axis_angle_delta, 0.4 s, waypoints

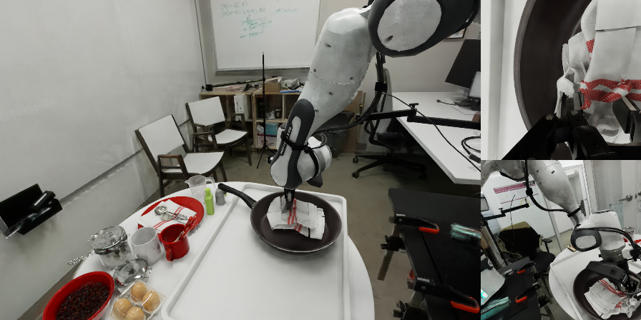R 504 -278 61, 2 -18 -98, -13 98 -18, 38. Camera 426 452 627, 30 -84 -45, -95 -30 -7

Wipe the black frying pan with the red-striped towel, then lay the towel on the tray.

position: 0.1 -2.3 0.0; rotation: -0.91 -0.30 0.29 9.7; gripper: 0.0
